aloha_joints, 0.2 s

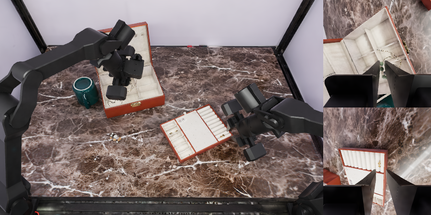R joints 37 78 45 -35 0 100, 236 -225 71, 29 23 -93, -84 -41 -37, 19. L joints -34 121 109 -56 0 65, 410 125 128, 30 -21 -93, -94 12 -33, 7. Camera -121 0 721, 58 1 -82, 2 -100 0
[-0.594, 2.111, 1.898, -0.985, 0.006, 1.135, 0.08, 0.640, 1.369, 0.786, -0.606, -0.008, 1.741, 0.22]

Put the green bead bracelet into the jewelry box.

[-0.635, 2.210, 2.097, -0.992, 0.010, 0.969, 0.03, 0.640, 1.369, 0.786, -0.606, -0.008, 1.741, 0.22]
